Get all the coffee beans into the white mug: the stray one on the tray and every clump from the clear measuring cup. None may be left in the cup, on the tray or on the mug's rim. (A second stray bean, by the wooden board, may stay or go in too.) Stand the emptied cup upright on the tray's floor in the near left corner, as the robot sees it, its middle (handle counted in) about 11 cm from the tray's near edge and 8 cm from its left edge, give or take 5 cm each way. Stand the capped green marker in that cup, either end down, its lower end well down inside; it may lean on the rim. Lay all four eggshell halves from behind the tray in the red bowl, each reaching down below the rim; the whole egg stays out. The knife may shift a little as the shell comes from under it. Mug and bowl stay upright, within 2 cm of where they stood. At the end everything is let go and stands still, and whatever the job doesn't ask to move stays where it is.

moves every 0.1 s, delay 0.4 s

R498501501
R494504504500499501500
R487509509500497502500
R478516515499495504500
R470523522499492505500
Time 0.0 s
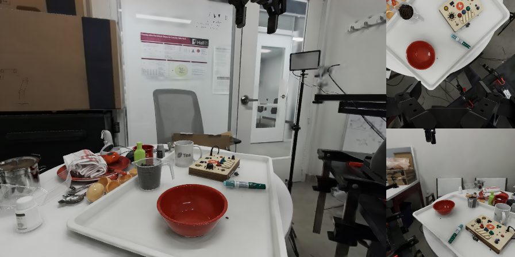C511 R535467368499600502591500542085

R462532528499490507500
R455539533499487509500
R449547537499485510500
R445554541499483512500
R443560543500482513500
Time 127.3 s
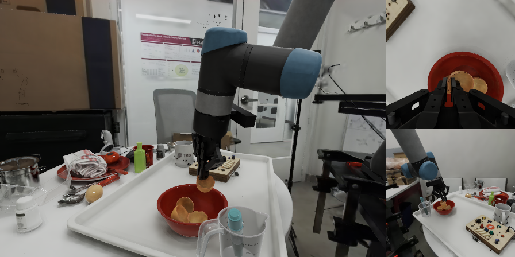C511 R505551358490597523539525411006

R503524500
R503524500
R503524500
R503522499
R503521499
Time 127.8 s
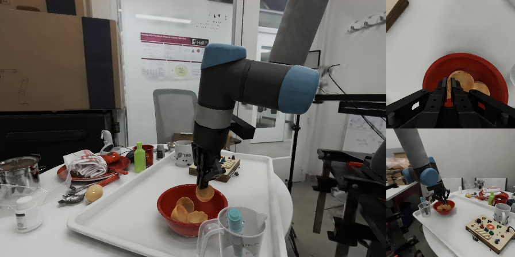C511 R505558358490597523539526411006

R503516499499500500514
R502511500499500500511
R502507500499500500511
R502505499499500500511
R503498498500500500510
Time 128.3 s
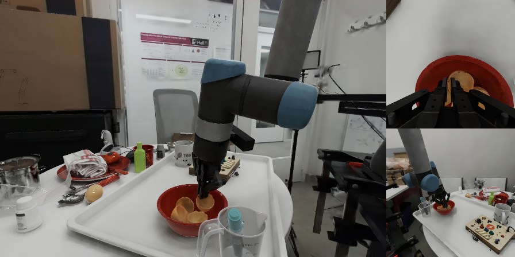C511 R505564358490597523539525411006

R503492497
R503487497500500499509
R503482497500499499509
R502480497500499499519
R502478497500499500518
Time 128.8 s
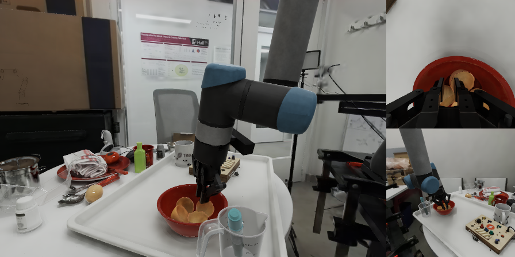C511 R505565358490597523539525411017

R502478498500500500526
R502477498500500500523
R501477499500500500529
R501477499500500500524
R501478499500500500530
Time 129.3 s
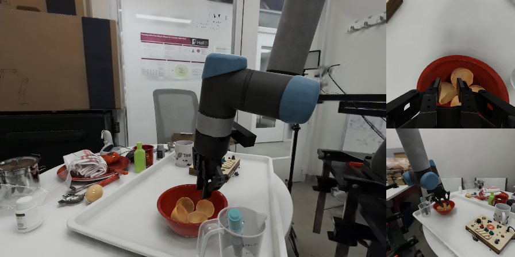C511 R506559358490597523539525411035

R501477499500500500525
R501477499500500500530
R500477499500500500524
R500482499500500500518
R499487500500500500512
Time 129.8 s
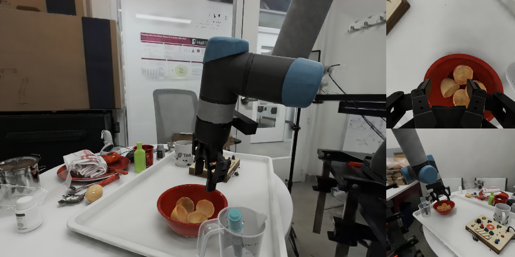C511 R506552358490597523539525411064

R499492500500500500505
R499495500
R499497500
R499498500
hold
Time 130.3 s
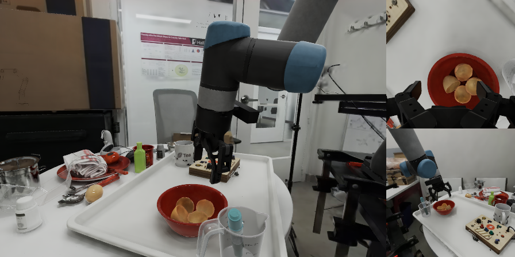C511 R506548358490597523539525411085

hold
hold
hold
hold
hold
